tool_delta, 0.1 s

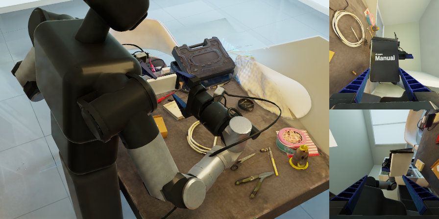R 41 698 990, -56 -15 81, -10 99 12, 103. L -42 748 1052, 84 24 -49, 17 -97 -19, 84. Camera 1019, 0 63 77, 100 0 0

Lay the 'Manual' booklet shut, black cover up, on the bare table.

R500500500500500500499 L535425482523514509460
